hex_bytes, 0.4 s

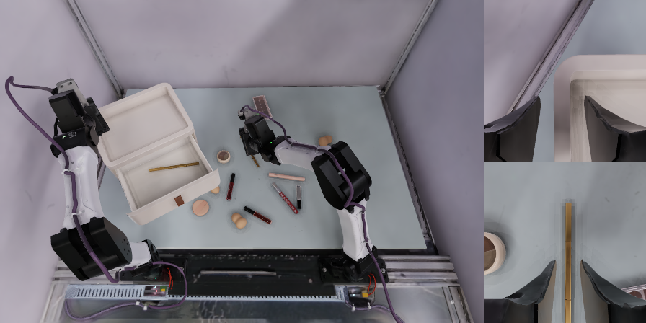R 4 903 613, -34 64 69, 90 1 43, 25. L -463 678 534, -42 51 75, 87 0 49, 44. Camera 949, -2 86 51, 100 2 0

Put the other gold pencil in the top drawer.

7BE80883A800800800B3E8008008008008008007AE
